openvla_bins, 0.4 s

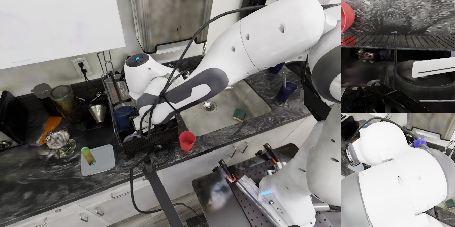R -95 59 772, 0 62 78, -93 29 -23, 88. Camera 810, 0 -63 -78

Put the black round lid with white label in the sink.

128 127 128 128 127 128 128
